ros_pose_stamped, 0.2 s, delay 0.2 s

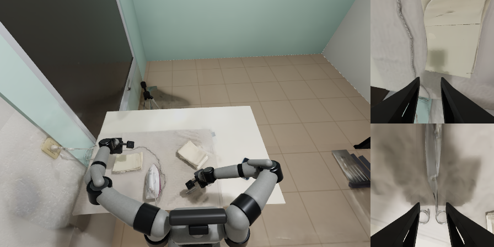R 275 -62 29, -2 0 -100, 89 46 -2, 38. L 471 466 143, 15 9 -98, -99 -4 -16, 31. Camera -100 25 1129, 62 0 -79, -3 -100 -3
right_pose: {position: {x: 0.2752, y: -0.0620, z: 0.0286}, orientation: {x: -0.518, y: -0.855, z: 0.007, w: 0.008}}
right_gripper: {position: 0.0384}
left_pose: {position: {x: 0.4712, y: 0.4656, z: 0.1427}, orientation: {x: -0.722, y: 0.687, z: -0.025, w: 0.084}}
left_gripper: {position: 0.0308}

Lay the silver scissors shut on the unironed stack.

right_pose: {position: {x: 0.2755, y: -0.0620, z: 0.0284}, orientation: {x: -0.518, y: -0.855, z: 0.005, w: 0.007}}
right_gripper: {position: 0.0388}
left_pose: {position: {x: 0.4690, y: 0.4655, z: 0.1436}, orientation: {x: -0.723, y: 0.686, z: -0.021, w: 0.080}}
left_gripper: {position: 0.0319}
